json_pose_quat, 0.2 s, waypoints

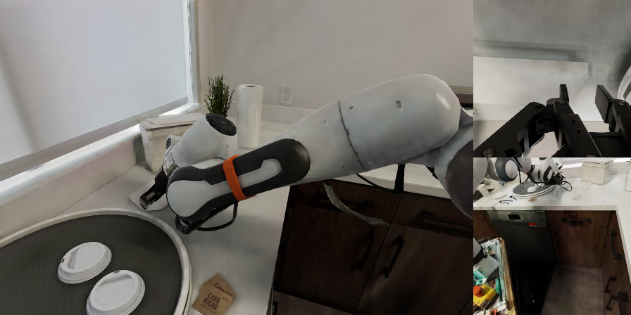R 737 558 33, 47 45 -76, -70 71 -1, 34. Camera 156 545 432, 83 -35 -43, -37 -93 4
{"arm": {"position": [0.737, 0.558, 0.033], "rotation": [0.322, -0.359, 0.867, 0.127], "gripper": 0.034}}

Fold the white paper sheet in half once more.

{"arm": {"position": [0.751, 0.566, 0.027], "rotation": [0.343, -0.364, 0.853, 0.148], "gripper": 0.035}}
